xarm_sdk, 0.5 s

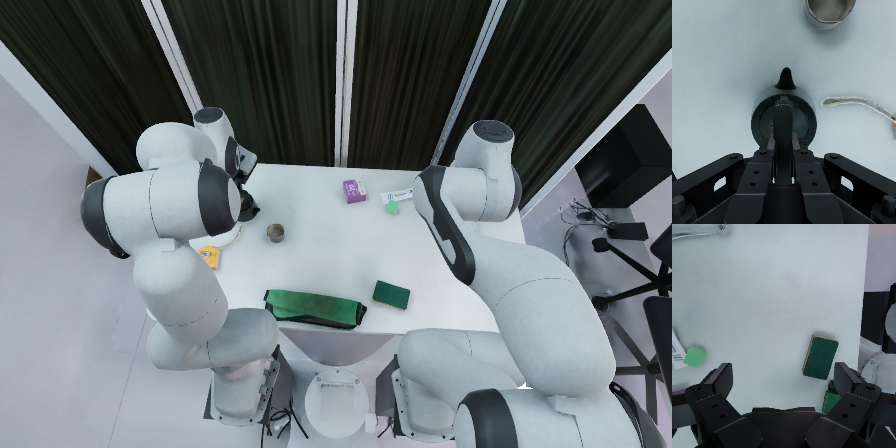R 329 -247 312, -2 -1 -100, -100 -1 2, 85. L 501 351 129, 0 0 -100, -96 27 -1, 10. Camera -149 6 1141, 48 2 -88, 7 -100 2
right.set_servo_cartesian([329.1, -247.0, 311.6, 179.1, -0.8, -89.6])
right.set_gripper_position(850)
left.set_servo_cartesian([501.1, 350.7, 129.4, -179.7, 0.0, -105.9])
left.set_gripper_position(99)

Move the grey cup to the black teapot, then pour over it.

left.set_servo_cartesian([498.7, 349.8, 127.9, -179.9, -0.1, -106.0])
left.set_gripper_position(397)
